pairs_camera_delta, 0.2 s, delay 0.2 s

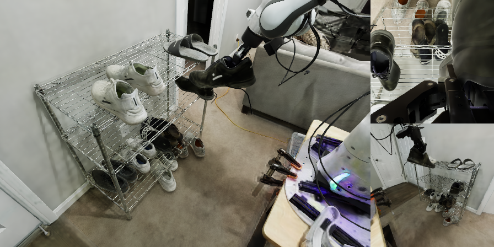R 208 -252 855, -32 52 79, -57 56 -60, 10. Camera 661, 4 -71 -70

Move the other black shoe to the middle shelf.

position x=-7 y=+11 z=+79 rotation rx=-2.1 ry=+1.8 rz=-2.8 grip=-10
